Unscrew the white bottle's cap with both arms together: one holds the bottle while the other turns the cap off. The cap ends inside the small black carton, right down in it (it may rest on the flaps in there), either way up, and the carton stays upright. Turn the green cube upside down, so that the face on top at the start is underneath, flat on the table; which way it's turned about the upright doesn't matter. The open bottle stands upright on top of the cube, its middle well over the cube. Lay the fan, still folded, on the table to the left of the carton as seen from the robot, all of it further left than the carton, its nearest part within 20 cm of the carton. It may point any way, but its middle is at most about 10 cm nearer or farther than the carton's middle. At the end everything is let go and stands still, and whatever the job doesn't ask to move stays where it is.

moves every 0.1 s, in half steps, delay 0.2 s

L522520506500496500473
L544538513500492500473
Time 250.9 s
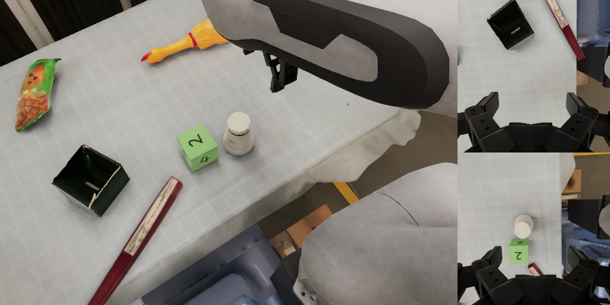C564 R510630353500600497547497412085e564544249 L399627296501600500546500411085e454545190

L556550516500490500474
L571568518498486499489
L576576519498482499500
L577580517498480499500
L576582519498478499500
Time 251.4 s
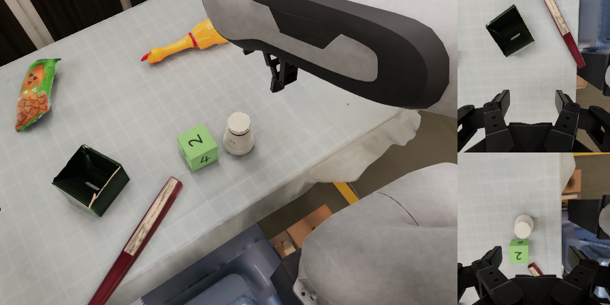C564 R510630353500600497547497412085e564544249 L407633299500600500550500413058e454545191

L576582519498478499500
L576582519498476499500
L576582519497474498500
L574582518498472496500
L573582519498472496500
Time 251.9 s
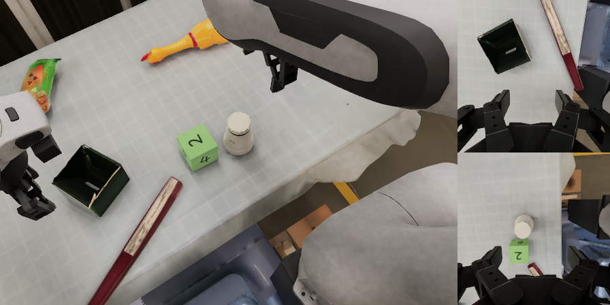C564 R510630353500600497547497412085e564544249 L419645303499600501559501419058e454544193

L571584518497472498500
L571586518497470498500
L572586516497470498500
L572588516497472498500
L573588515497474498500
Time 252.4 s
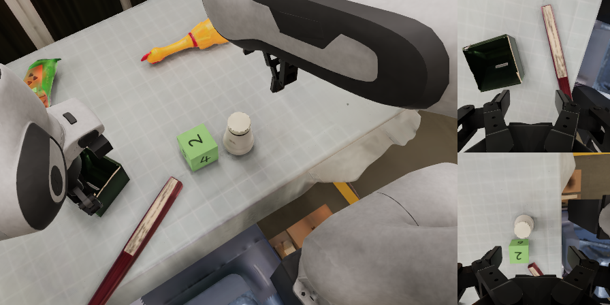C564 R510630353500600497547497412085e564544249 L433658307499600500573501431058e452540203

L571588514498474496500
L571590514496476495500
L567588513496478495500
L561582512496480495500
L549568512496484495500
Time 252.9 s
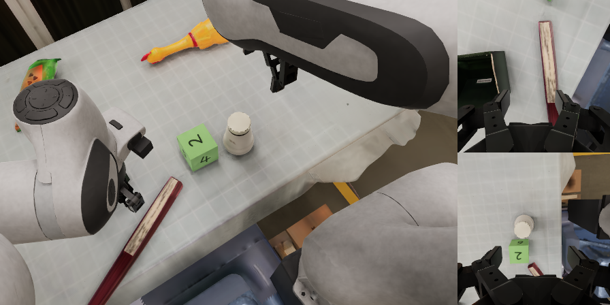C564 R510630353500600497547497412085e564544249 L446672310499600500581501442058e450538217

L535560512497488498500
L522550514497490498500
L516544512498490499500
L514540511497492498500
L513536510497494498500
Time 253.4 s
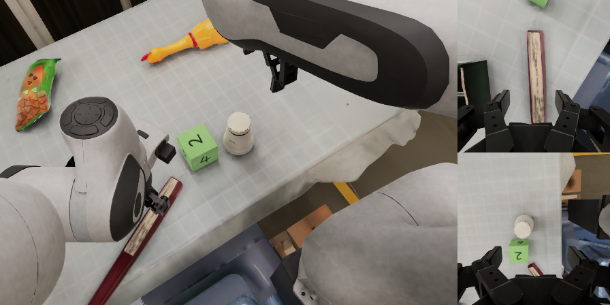C564 R510630353500600497547497412085e564544249 L452682311501600500585499448058e447537230

L514532508497494498500
L514530508498494499500
L514528508498494499500
L513528506498494499500
L511524505
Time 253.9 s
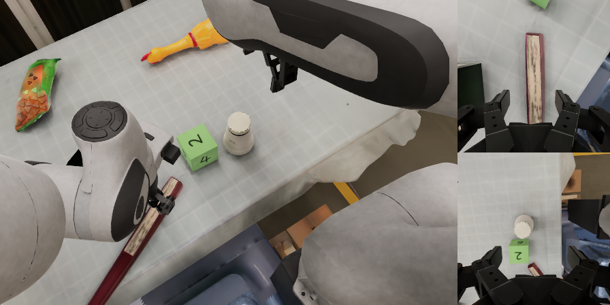C564 R510630353500600497547497412085e564544249 L454686312500600500586500450058e444538236

L508518505
L507514504
L505510503
L505510503
L503510502
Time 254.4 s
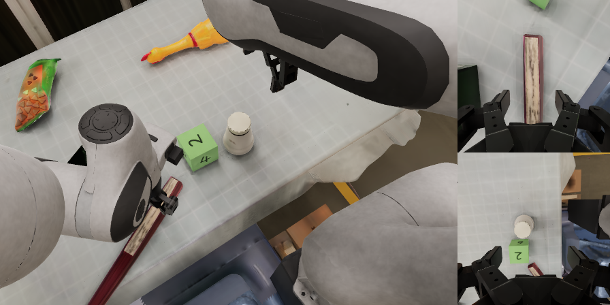C564 R510630353500600497547497412085e564544249 L455688312501600499587499451058e442538240

L503510502
L503508502
L502504501
hold
hold
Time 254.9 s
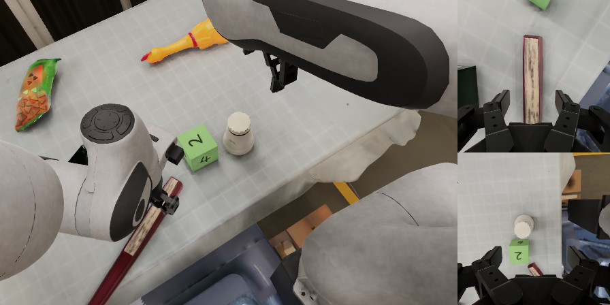C564 R510630353500600497547497412085e564544249 L455689313501600499588498452058e442539241

hold
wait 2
L499524502
L500548504
L501564503
L506574499497498493500
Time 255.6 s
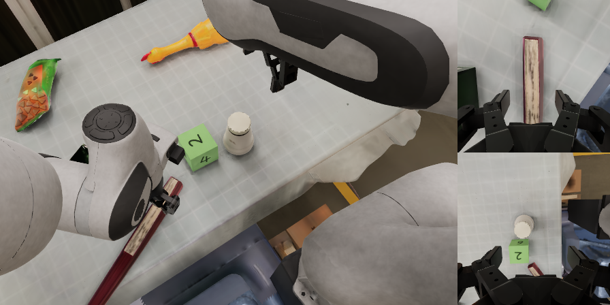C564 R510630353500600497547497412085e564544249 L455690313499600500587500451058e440539244

L506562499495498492500
L506548501494498494500
L505528503
L504512505
L501502506
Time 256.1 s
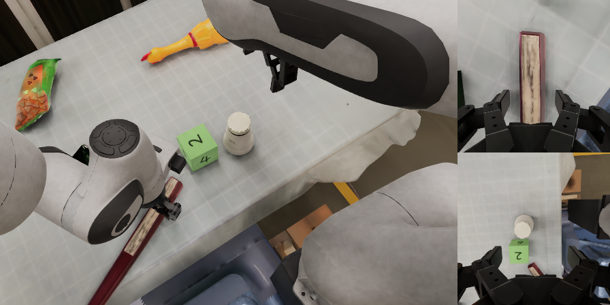C564 R510630353500600497547497412085e564544249 L455700313502600498587498452058e433544255

hold
hold
hold
hold
hold
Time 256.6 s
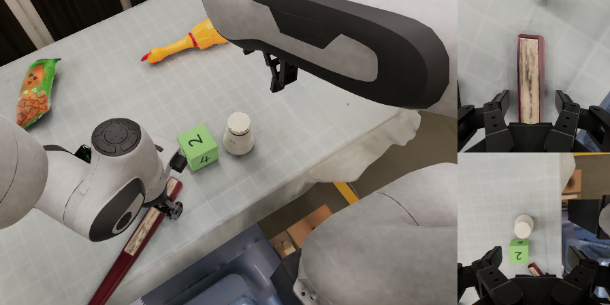C564 R510630353500600497547497412085e564544249 L456700313502600498587497452058e432544257

L497500501502500501460
L497500501502500501460
L498498499500500500460
L500498500500500500460
L501500498500500500470
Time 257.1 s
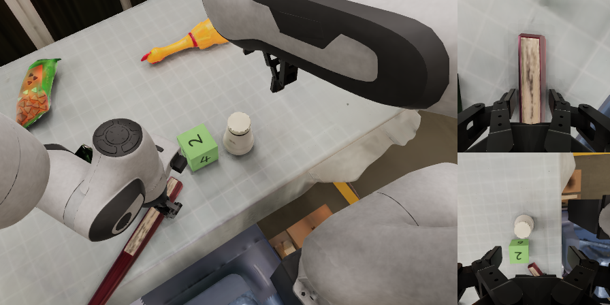C564 R510630353500600497547497412085e564544249 L455700314501600499588498452030e433544257

L499504494498500499472
L499504494498500499472
L499504494498500499472
L499504494
L499504494
L499504494
L499504494
L497462493498494499490
L496420495498490499490
L476376497499484502490
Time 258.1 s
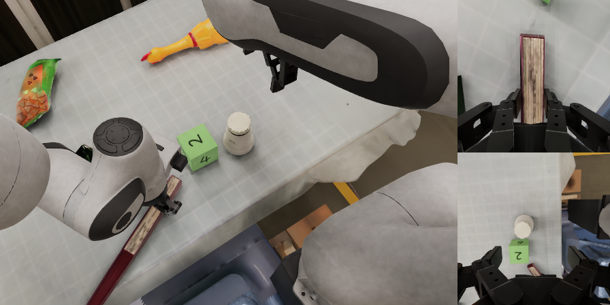C564 R510630353500600497547497412085e564544249 L456700314502600499588498453028e435543254

L448340501504482509490
L442362499508486514490e614462312
L420362504511482516490
L406370503508476514490
L398396501505472510490
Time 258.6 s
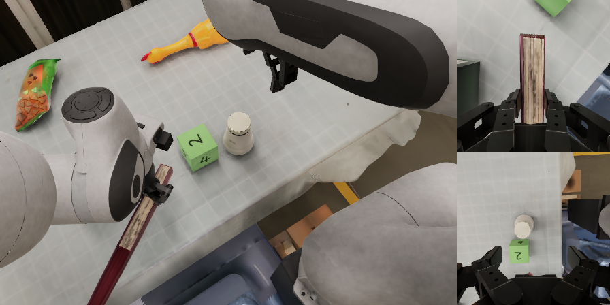C564 R510630353500600497547497412085e564544249 L452682315505600496593494465028e443538237

L394416505504470505490
L400430509505472503490
L429448508504478500490
L433458513503478499490
L431462513502476501490
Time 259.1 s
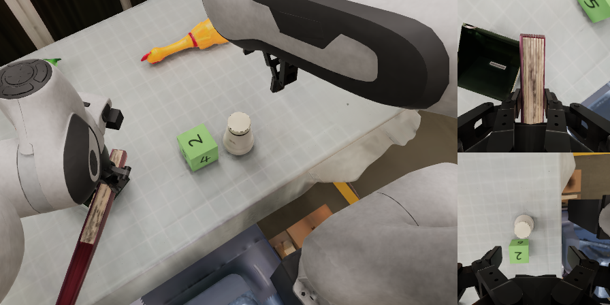C564 R510630353500600497547497412085e564544249 L432669316502600498599498484028e450537224

L418462518502472501490
L431466516502476504490
L427474518501474503490
L425484519501472503490
L416490521499468502490
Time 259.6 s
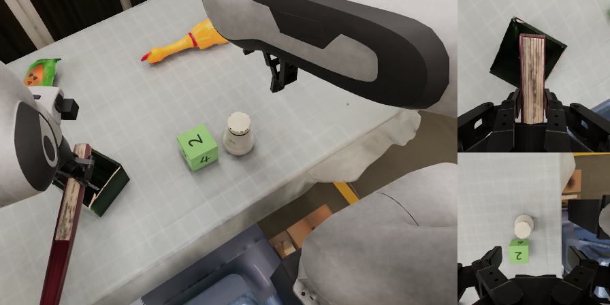C564 R510630353500600497547497412085e564544249 L419666317503600500600497500028e449537225

L432494522499476502490
L429502527499476502490
L425510529500474500490
L416514533502470501490
L429512531502476501490
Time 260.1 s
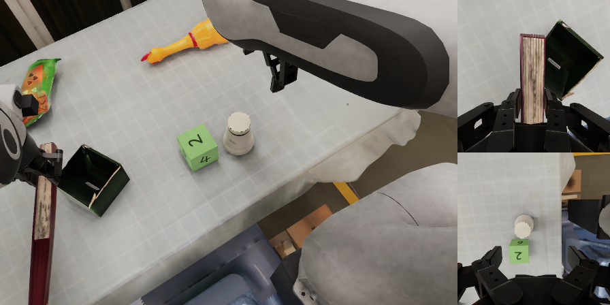C564 R510630353500600497547497412085e564544249 L406666317502600499599498516028e445537229

L426522532502476501490
L426528532502478501490
L420534535503476502490
L433528532503480502490
L435538533503480502490
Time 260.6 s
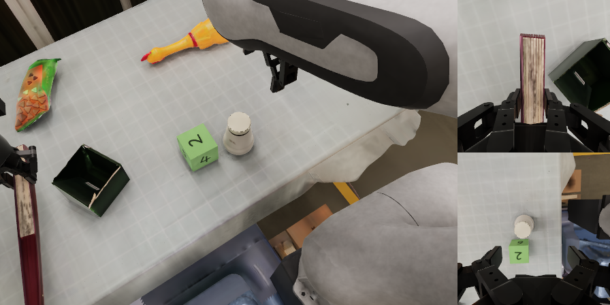C564 R510630353500600497547497412085e564544249 L391672319503600499594498533028e433538237

L438546532502480501490
L433554532502480504490
L445544532503484502490
L455552531503486502490
L465552530503488502490
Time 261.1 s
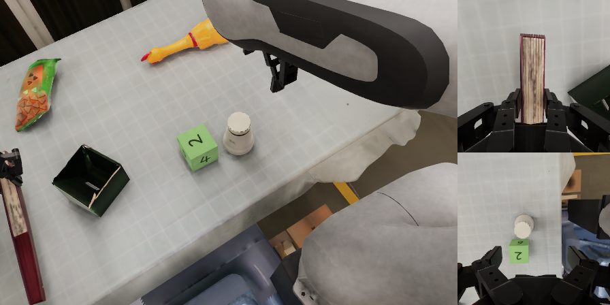C564 R510630353500600497547497412085e564544249 L380682320503600499589498545028e420542244

L470550529502488504490
L476544527502490504490
L479534527502492504490
L483518527502494504490
L488510528504498505490
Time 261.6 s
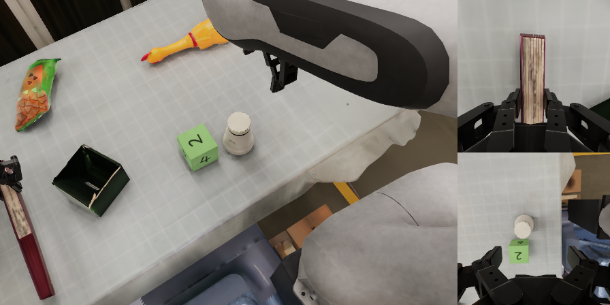C564 R510630353500600497547497412085e564544249 L376692321504600499586497552028e410546250

L490506527503498507490
L491504525503500507490
L492506524503500507490
L491508525503500507490
L490508524503500507490
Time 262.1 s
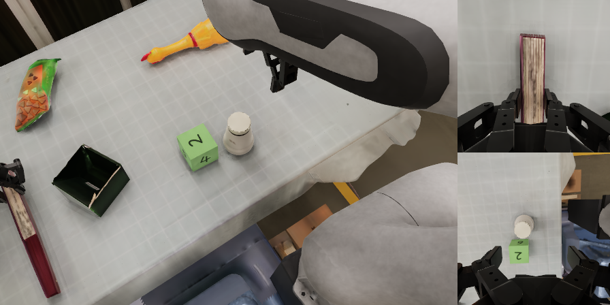C564 R510630353500600497547497412085e564544249 L375697321504600499584497554028e406549253

L491506525
L491500525
L491494525
L492492524
L492490524
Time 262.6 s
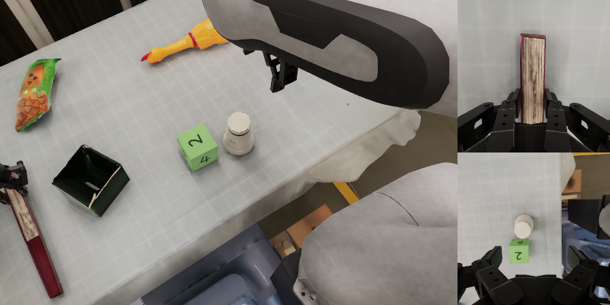C564 R510630353500600497547497412085e564544249 L375700321504600499584497554028e404550255

L494492522
L495494516
L496496507
hold
L498500496
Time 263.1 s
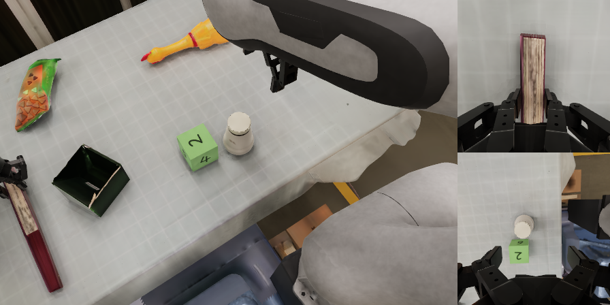C564 R510630353500600497547497412085e564544249 L374699324501600500585499553028e405551255

L500500496
hold
hold
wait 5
R520500522 L502500497500500500530
R540500546 L502500497500500500530
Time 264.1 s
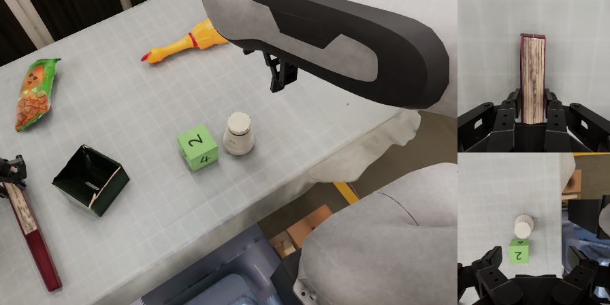C564 R510630353500600497547497412085e564544249 L374699324501600500584499554028e405551255

R538500545 L502500497500500500530
R548502556 L502470497501502498523
R548504563 L504440498501504498510
R545506563 L502422497
R534508552 L517402496498512499527
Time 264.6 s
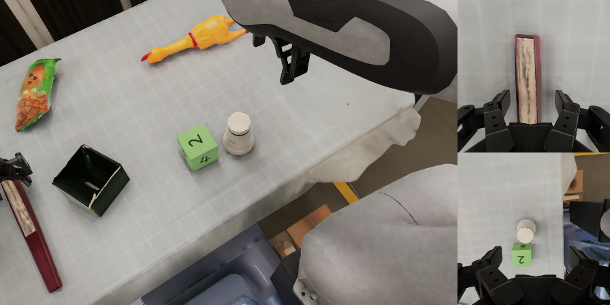C564 R515629358498600498546499411085e563544250 L374698325501600501585498553058e406550254

R522508537 L531392496497518501527
R513508525 L547388496497524501527
R510506518 L544414490497520501514
R508504517 L558428489498522499500
R509504515 L569440491497526498500
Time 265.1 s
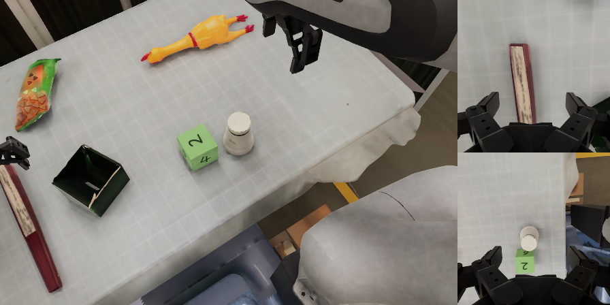C564 R519629362498600497546498411085e562542254 L376685328501600501589498546084e413545249

R508504514 L585442496498530496500
R505504510 L570452497497524498500
R503504507 L575454500498528499500
R502502504 L582458501498532499500
L588462503498534499500
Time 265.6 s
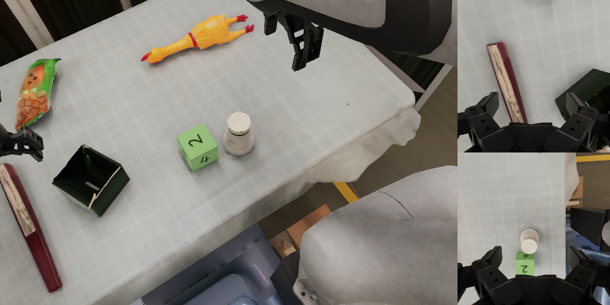C564 R519630364500600497547497412085e561542255 L387676330501600500595499532085e422541245

L597464503498538499500
L601466504498542499500
L584470501498536499500
L584472501498540499500
L588474503498544499500
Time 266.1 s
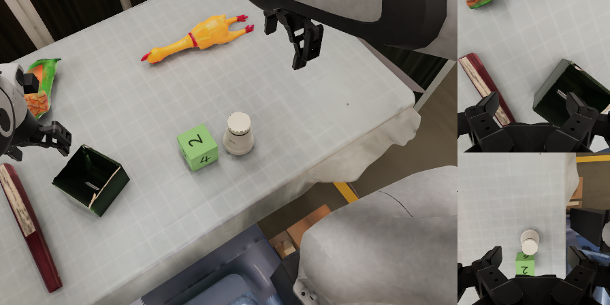C564 R520630364500600497547497412085e561541256 L402672333501600500599499510085e429540243

L571478499498536496500
L580480500498538496500
L583480502497542498500
L568482500498534499500
L575482504498538499500
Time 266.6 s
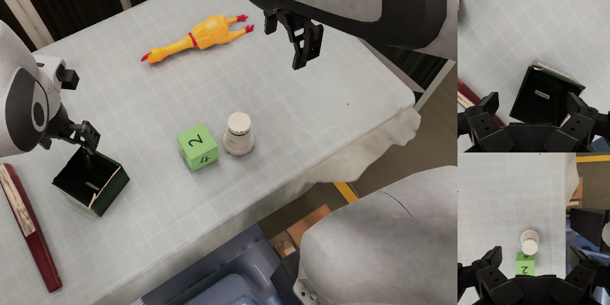C564 R520630364500600497547497412085e561541256 L417671336501600500599499483085e433539243

L582482508498542499500
L565482505498536499500
L574484510498538499500
L579486516498542499500
L566488515498536499500
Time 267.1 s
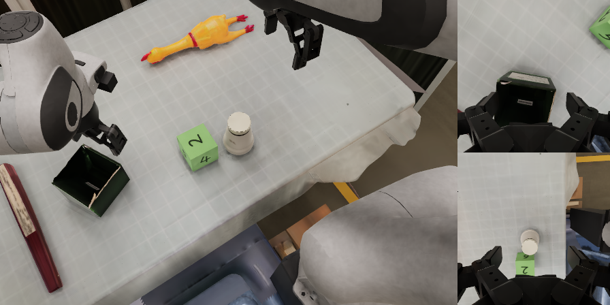C564 R520630364500600497547497412085e561541256 L430671338501600499592499462085e436539243

L576492519498538499500
L582498523497540498500
L578502522497538498500
L586508528495538497500
R500502496 L591512528496538495500
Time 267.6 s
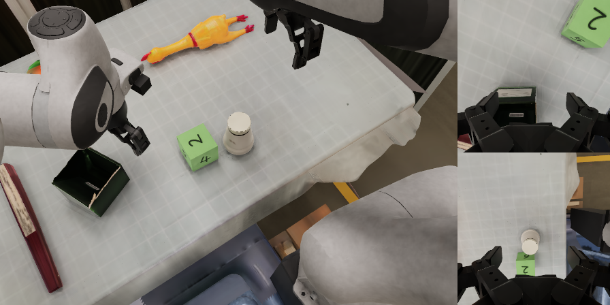C564 R520630364500600497547498412085e561541256 L442670340499600500583501444085e437539244

R500502496 L596516531494540494500
L600520532494538494500
L600524532494536494500
L594524530494532494500
L580522526493524496500
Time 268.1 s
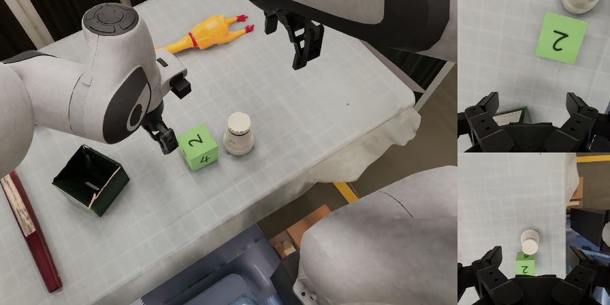C564 R520630364500600497547497412085e561541255 L459673344499600501566501425085e435542251

L565524524495518497500
L551524520495514497500
L539524517496510500500
L530522516496508500500e500520538
L525518516496506500500
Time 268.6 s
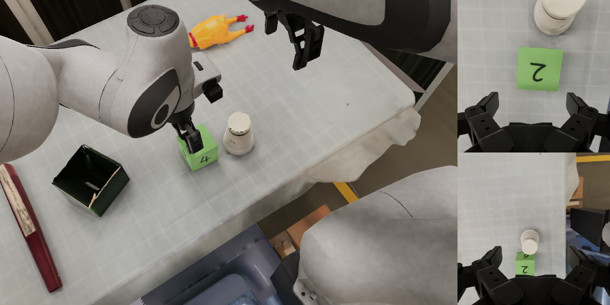C564 R520630364500600497547498412085e561541255 L470677346500600500555500417085e432545258

L524514515497506501500
L522512514498506499500
L521512515498506499500
L519514514
L517512515498504499500
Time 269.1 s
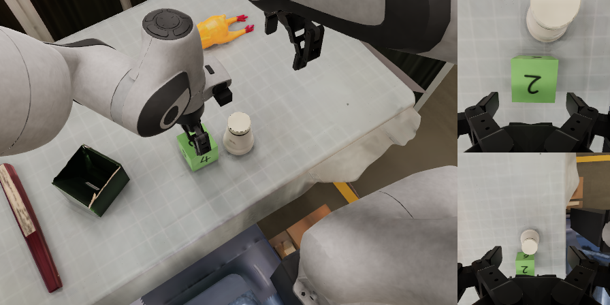C564 R520630364500600497547498412085e561541255 L474680347500600499552499414085e433547263

L513508513
L510504514
L509502512
L506502513
L507502511
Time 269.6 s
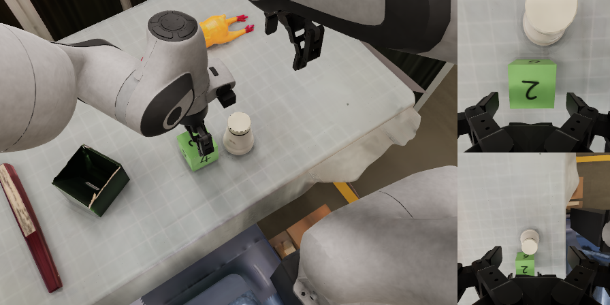C564 R520630364500600497547497412085e561541255 L476681347500600499550499413085e432548265

L505502510
L504502505
hold
hold
L497498498
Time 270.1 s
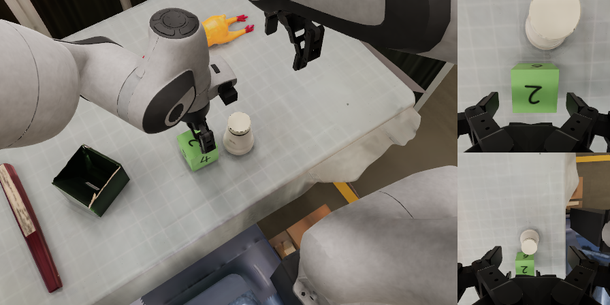C564 R520630364500600497547497412085e561541255 L477682349501600499550498413085e432549266

L497498498
L498496499
hold
hold
hold
